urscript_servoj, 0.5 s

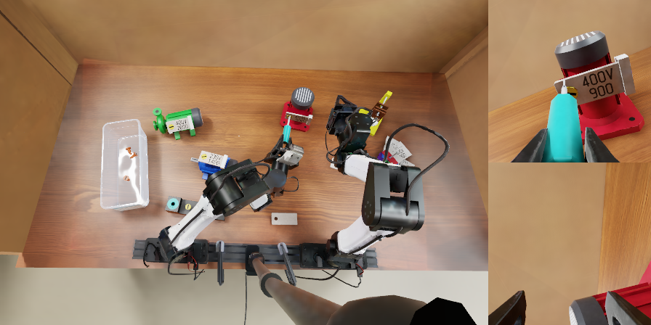R joints -4 100 40 46 -7 91, 477 -263 166, 97 4 -25, -25 5 -97, 53. L joints -58 136 52 87 -46 22, 369 -95 111, 98 -19 4, -17 -94 -31, 22. Camera -37 23 930, 36 2 -93, 4 -100 -1
servoj([-0.0619, 1.7532, 0.7043, 0.8008, -0.1141, 1.5837]) # right
rq_move(112) # right
servoj([-1.0100, 2.3675, 0.9162, 1.5243, -0.7987, 0.3754]) # left
rq_move(197) # left

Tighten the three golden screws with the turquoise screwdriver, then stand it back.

rq_move(110) # right
servoj([-0.9998, 2.4113, 0.9343, 1.5213, -0.7838, -0.8775]) # left
rq_move(255) # left
